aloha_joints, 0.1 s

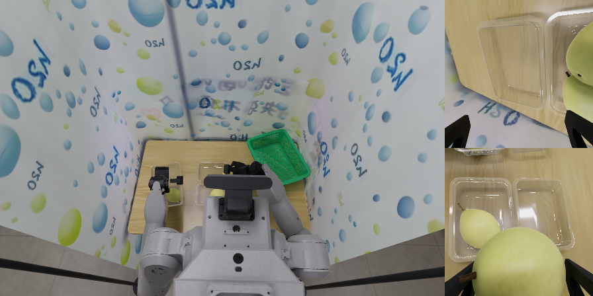R joints -6 -20 25 124 40 -41 83, 427 14 195, 19 61 -77, 98 -6 19, 79. L joints -17 15 13 -132 -77 3 86, 414 363 166, 51 13 -85, -85 -4 -52, 86. Camera -115 30 1343, 53 2 -85, 3 -100 -1
[-0.295, 0.268, 0.230, -2.306, -1.352, 0.051, 1.494, 0.95, -0.097, -0.346, 0.437, 2.159, 0.706, -0.715, 1.453, 0.87]

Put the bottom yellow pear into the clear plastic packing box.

[-0.295, 0.277, 0.242, -2.297, -1.316, 0.085, 1.471, 0.96, -0.141, -0.338, 0.505, 2.149, 0.771, -0.750, 1.463, 0.81]
